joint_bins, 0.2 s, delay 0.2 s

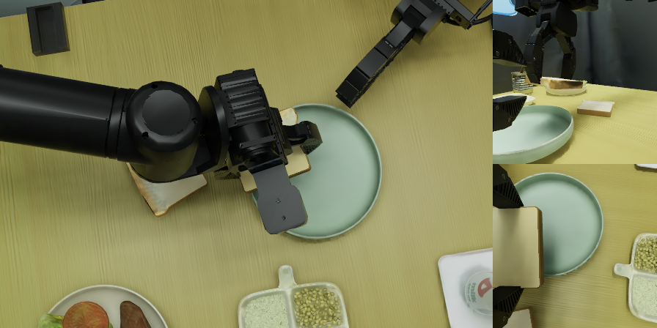R joints -86 -25 95 -94 -164 24 -67, 417 33 103, 3 18 -98, 13 -98 -17, 93. L joints 28 40 19 -119 -49 -48 -12, 353 153 138, 59 -79 -17, -8 15 -98, 41. Camera 566 -31 1080, -15 3 -99, 18 98 0

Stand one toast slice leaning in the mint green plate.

136 131 118 134 131 130 121 197 127 128 128 128 126 127 129 95
